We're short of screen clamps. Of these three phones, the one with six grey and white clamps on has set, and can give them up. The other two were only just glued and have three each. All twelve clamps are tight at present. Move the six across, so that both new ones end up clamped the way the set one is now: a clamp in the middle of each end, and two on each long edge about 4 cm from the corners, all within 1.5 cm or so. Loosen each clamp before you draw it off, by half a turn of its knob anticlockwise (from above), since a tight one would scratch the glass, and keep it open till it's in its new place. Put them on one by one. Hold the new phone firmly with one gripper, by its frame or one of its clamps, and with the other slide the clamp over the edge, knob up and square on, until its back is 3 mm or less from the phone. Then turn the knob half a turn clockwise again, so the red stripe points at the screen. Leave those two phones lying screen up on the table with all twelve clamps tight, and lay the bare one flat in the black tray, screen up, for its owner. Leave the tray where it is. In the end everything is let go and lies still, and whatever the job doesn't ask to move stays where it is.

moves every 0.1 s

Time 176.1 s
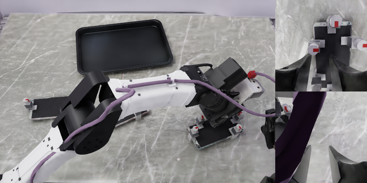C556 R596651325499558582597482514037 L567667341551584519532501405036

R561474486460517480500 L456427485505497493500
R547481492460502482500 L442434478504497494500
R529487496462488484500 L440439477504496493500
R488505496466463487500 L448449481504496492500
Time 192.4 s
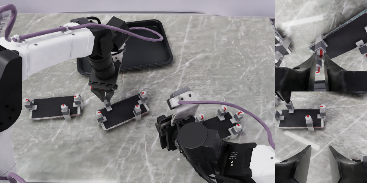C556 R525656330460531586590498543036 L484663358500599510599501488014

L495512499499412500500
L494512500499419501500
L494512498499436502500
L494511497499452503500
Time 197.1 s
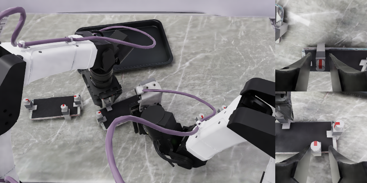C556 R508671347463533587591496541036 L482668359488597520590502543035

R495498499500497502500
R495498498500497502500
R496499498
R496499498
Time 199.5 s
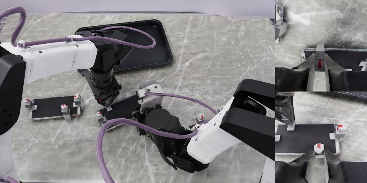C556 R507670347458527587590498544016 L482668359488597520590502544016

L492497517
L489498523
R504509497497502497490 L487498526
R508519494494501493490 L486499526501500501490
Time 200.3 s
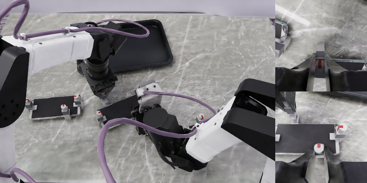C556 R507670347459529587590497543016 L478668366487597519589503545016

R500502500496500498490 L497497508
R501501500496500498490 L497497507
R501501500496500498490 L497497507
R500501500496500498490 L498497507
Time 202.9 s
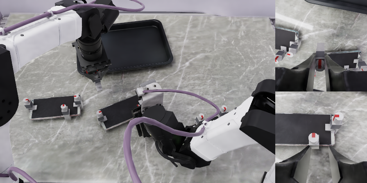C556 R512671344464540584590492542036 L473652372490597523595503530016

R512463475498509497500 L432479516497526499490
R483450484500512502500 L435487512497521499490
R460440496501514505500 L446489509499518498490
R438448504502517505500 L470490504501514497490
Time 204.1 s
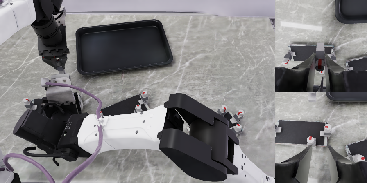C556 R457662342488537592599496515033 L449648379495597522599503511016

R482519499504507502500 L503496497
R493502499504506503500 L501499498
R496492499505505504500 L500503498
R497493499505505504500 L500504499
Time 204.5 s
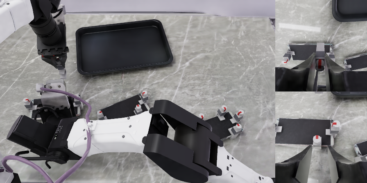C556 R455665342490537593599496512033 L449647378496597523600501510016

R499497498504504502500 L500504499
R498498498504504502500 L500502500
R497498497504503502500 L499502500
R497499497503503502500 L499502500
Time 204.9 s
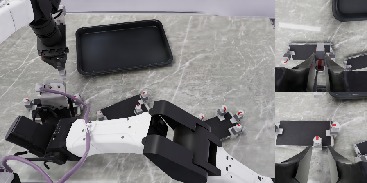C556 R454664342492535593599496510033 L449647378496597523600501510016

R499502498 L499502500
hold
R501501501
hold
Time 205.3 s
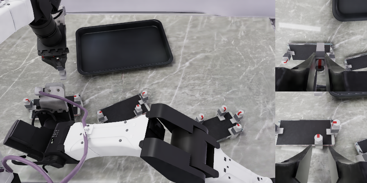C556 R454665341493533594600497509033 L449647378496597523600501510016

hold
hold
hold
R497502505500499501500 L500504505502500500490
R493505508501498502500 L501508510504500500490
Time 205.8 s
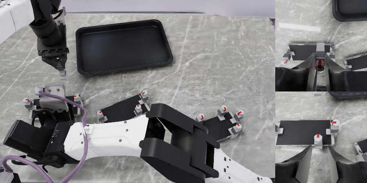C556 R454665341493533594600497509033 L449648378497597524600501510016

R493512512501498501500 L501515510504500500490
R494518515 L501520509504500500490
R498519516499499499500 L500525507
R500517516 L499528505
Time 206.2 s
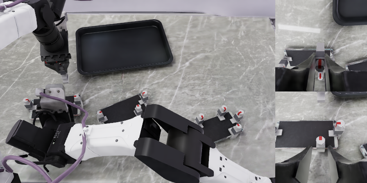C556 R453669344493532595600497508033 L449654379497597525600501510016

R499510511 L499528505501500500490
R497504506 L499527505
R495502503 L500525504500500500490
R495502501 L500525501499501501490
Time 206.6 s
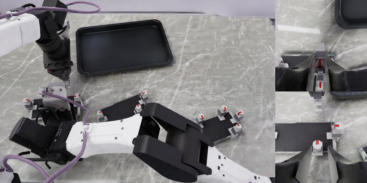C556 R453670346494531595600497507033 L449661378497597525600501510016

R496503501 L500520500
R496503501 L500515500498501501490
R497503502 L499510501
R499503502 L499507502
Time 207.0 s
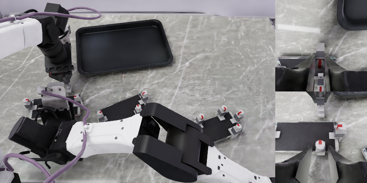C556 R452670346492532594600498509033 L449665378497597524600501510016

R500502502 L499506502
R502503501 L500505501
R502502500 L500505501
R502502499 L500504501
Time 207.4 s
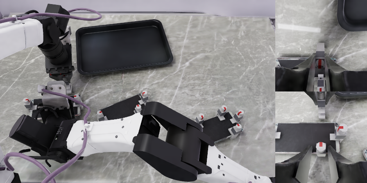C556 R452670347491533594599499510033 L449666378497597523600501509016

R502502499 L499502502
R502502499 L499499502
R502502499 L500498502
L500497502
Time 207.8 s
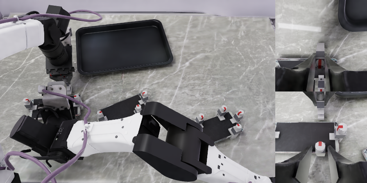C556 R452671347491533594599498510033 L449667378496597522600502509016

L500497502
L500497502
L500497502
L500497502
L500497502
L500498502
hold
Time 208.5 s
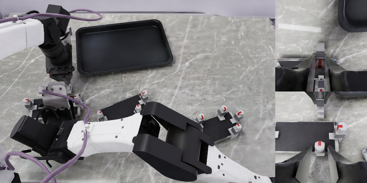C556 R452671346491533594599498510033 L449666378496597523600502509016

hold
hold
R496491504504502503467 L500497509504499500490
R492483508507503507467 L500495517508498500490
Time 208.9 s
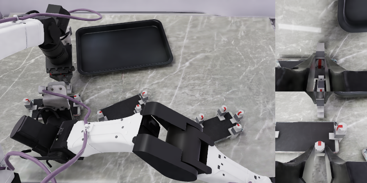C556 R452671347491533594599498510019 L449666379496597524600502509016

R497491502508502505480 L501496504509498501490
R502499496509502502485 L501498487509499501490
R504499496508502502485 L501500479505499501490
R504499498505501501485 L502497480503500500490
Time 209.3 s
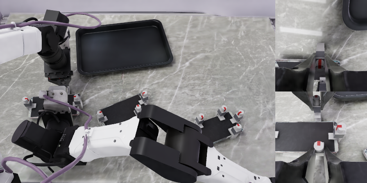C556 R452671346492525596600500508016 L448667376494596528600503509016

R503500499 L504493495504499500490
R502500498 L503497497503499499490
R502500498 L502500494
R502501498 L503500493
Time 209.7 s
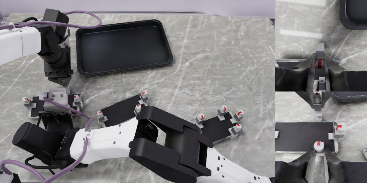C556 R452671346492524597600501508016 L448666376494595531600503509016

R502500498 L503500493
R502501498 L503498495
R502501498 L502498498
R502501498
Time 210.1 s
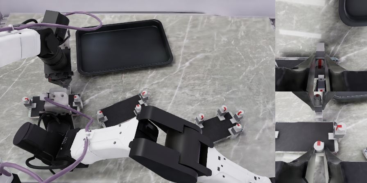C556 R452671346492523597600501508016 L449665375495595532599502510016

R502501499
hold
hold
hold
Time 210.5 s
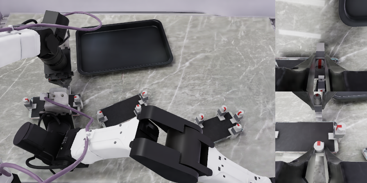C556 R453671346492524597600500508016 L449665375495595532599502510016

hold
hold
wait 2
L502500498500501502490
L504499496501502503490
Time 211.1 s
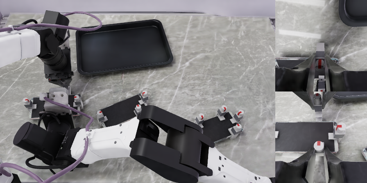C556 R453671346492524597600499509016 L449665375494595532599503510016

L505500491501502503490
L504500488
L501499487
L500498488
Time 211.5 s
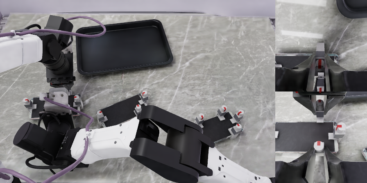C556 R453671346492524597600499509016 L451666371493594532600504508016

L500499488500499501490
L501500489
L502499491500500500490
L502500490
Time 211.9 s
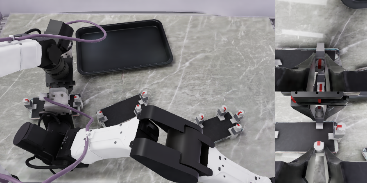C556 R453671346492524597600499509016 L451666368493594532600505508016

R502506498498500498490 L501502493498500499490
R505511496496499496490 L501504493496500499490
R503510497494499496490 L501507492493501498490
R501510499491499496490 L500508490491501498490
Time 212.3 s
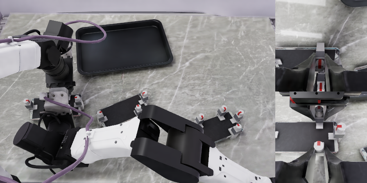C556 R453671346492525596600498509016 L451666367494594533600504508016

R498507501492500498490 L498507498490500498490
R495505504492500500490 L496506505490499498490
R495506506495500501490 L497504506492500498490
R495505505497500502490 L497502505495500498490
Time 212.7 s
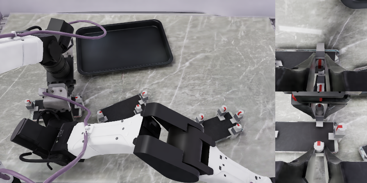C556 R454671345492533594599495510016 L451668368495596527600503508016

R495505505 L498502500496501499490
R495505504 L498502500496501499490
R495505504 L498502500496501499490
R495505504 L498501500496501499490
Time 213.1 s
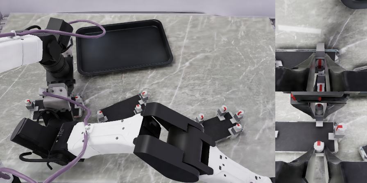C556 R454671345493533594599495509016 L451668368496596526600502508016

R495505504 L498501500497501500490
R495505504
R496504504
R497504503
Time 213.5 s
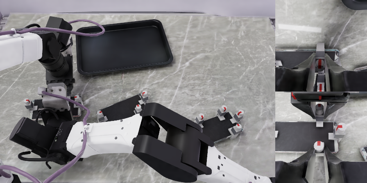C556 R453671346493533594599496509016 L451668369496597525600502508016

R498504502 L501501498
R498504502
R498504501 L501501498
R499504501
R499503501
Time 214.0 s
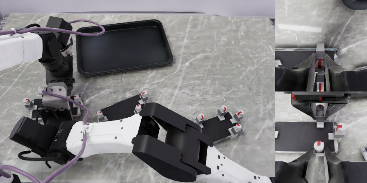C556 R453671346493533594600497509016 L451668369496597525600502507016

R500503500
R500503500
R500503500
R500503500
R500503500
R500503500
R500503500
R500503500
R500500499504500501490 L499497497504499501490
R501497498510501503490 L499493495509498501490
R501498498509501503490 L499493494509498501490
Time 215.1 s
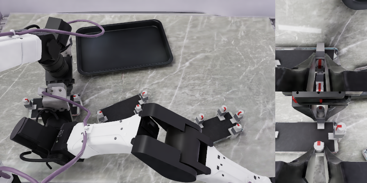C556 R452671346492529595600498509016 L451667368496596527600502508016

R502498497507501502490 L499494495507498501490
R502499498503500501490 L500496496504499501490
R502499498 L501499494
R502499498 L502500492
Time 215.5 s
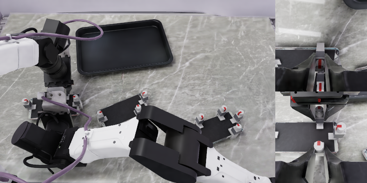C556 R452671346492525596600498509016 L450666368495595531600502509016

R502499498 L502500490500500500490
R505504497498500499490 L502501490499500500490
R507510495496500497490 L502503490497500500490
R506510496494500497490 L502504488495501500490
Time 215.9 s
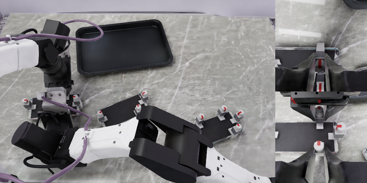C556 R452671346492525597600498509016 L450666368495595531600502509016

R505510498492500497490 L502505487493501500490
R503508500491500497490 L502505495492501499490
R502505501492500498490 L501505501492500499490
R502505500494500499490 L501503501493500499490
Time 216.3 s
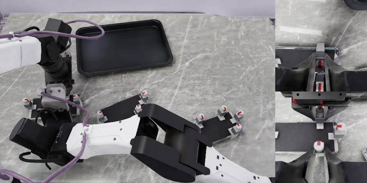C556 R452671347492530595600497509016 L450667368494596527599504509016

R502505500496500500490 L502502499495500499490
R503505499 L502501497497501499490
R502505499 L502501498
R502505499 L502501498
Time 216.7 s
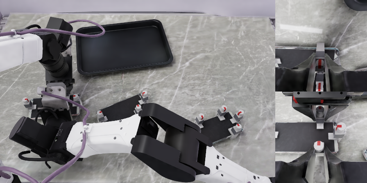C556 R452671347492531595600497509016 L450668369494596526599504509016

R503505499 L502501498
R502505499 L502500498
R502505499 L502500498
R502505499 L502500498
R502505499 L502501498
R502505499 L502500498
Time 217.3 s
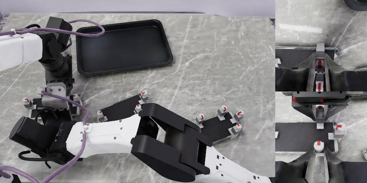C556 R452671347492531595600497509016 L450668369494597525599503510016

R502505499 L501500498
R502505499
R502505499
R502505499
R502503500 L500501499500500500521
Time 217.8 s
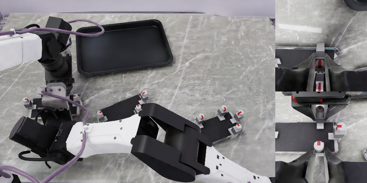C556 R452671347492531595600497509016 L450668369495597525600503509017

R501502500499500500490 L500501500500500500521
R501502500 L500501500500500500519
R501502500 L499499506503499501500
R501502500 L498499509504499502500
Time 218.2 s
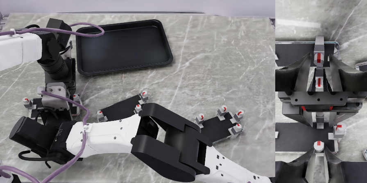C556 R452671347492531595600497509016 L451668365497598519600501508036

R501502500 L497499510504499502500
R501502500 L496498504502499503500
R501502500 L495497498500498503500
R501502500 L496485492498495502500
R501502500 L497473486496492501500
R501502500 L490457488498482498500
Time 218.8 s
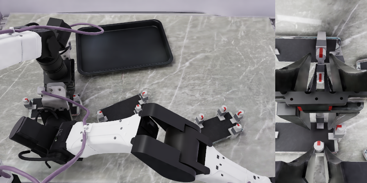C556 R452671347492531595600497509016 L450667363496599516599503510036

R501502500 L483445494502472496500
R501502500 L472447496503463494500
R501502500 L464456495501456493500
R501502500 L460469489497447493500
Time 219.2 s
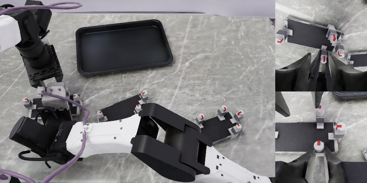C556 R452671347492531595600497509016 L444654363496599515593498536036

R501502500 L462475486494440492500
R501502500 L464476494497429493500
R501502500 L463476504501420494500
R501502500 L495491513501428499500
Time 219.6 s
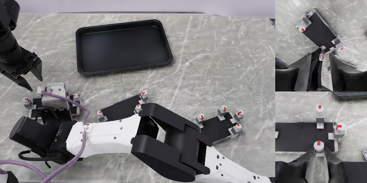C556 R452671347492531595600497509016 L429647361497600507547495588036

L526506518499440502500
R501502500 L549521516496460505500
R501502500 L558529513496474506500
R501502500 L535522508498482506500
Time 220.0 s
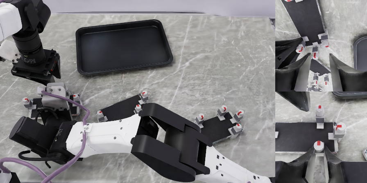C556 R452671347492531595600497509016 L442652364496600500516500599036

R501502500 L513511507500486506500
R501502500 L498502508503490506500
R501502500 L492499507503493506500
R501502500 L492499505502495505500
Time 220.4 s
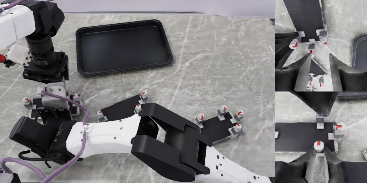C556 R452671347492531595600497509016 L447655365494600499507502600036

R501502500 L491499504502496505500
R501502500 L492499504502497505500
R501502500 L492500503501498505500
R501502500 L493499503501498504500
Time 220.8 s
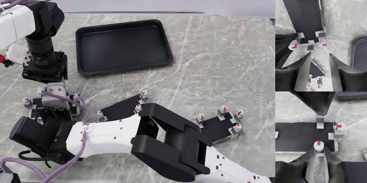C556 R452671347492531595600497509016 L446655365492600500505501600036

R501502500 L495499502501499503500
R501502500 L497500500
R501502500
R501502500
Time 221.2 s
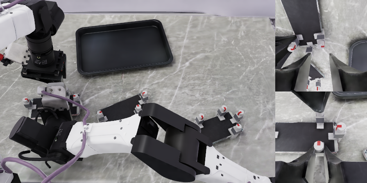C556 R452671347492531595600497509016 L445655366489599500505500600036

hold
R501502500
R501502500
R501502500
R501502500 L501506503501500499500
R501502500 L502511508502500499500
R501502500 L502518506501500499500
R501502500 L502525504500500499500
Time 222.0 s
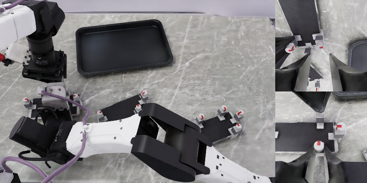C556 R452671347492531595600497509016 L445657366489599501505500600036

R501502500 L501525500499500499500
R501502500 L501521499499500499500
R501502500 L502512502
R501502500 L502508503
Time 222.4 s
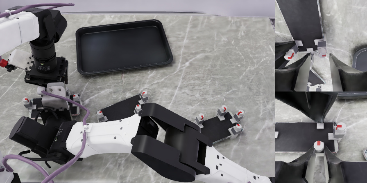C556 R452671347492531595600497509016 L445661365489599498505502600036

R501502500 L502506503
R501502500 L502506502
R501502500 L502506502
R501502500 L502506502
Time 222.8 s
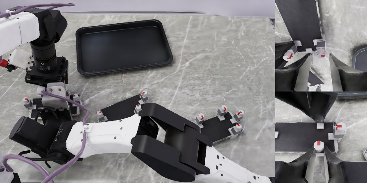C556 R452671347492531595600497509016 L445662366489599499505502600036

R501502500 L501505501
R501502500 L501503501
R501502500
R501502500
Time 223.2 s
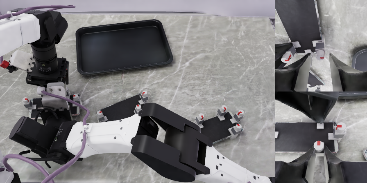C556 R452671347492531595600497509016 L445663366489599499505501600036

R501502500
R501502500
R501502500
R501502500
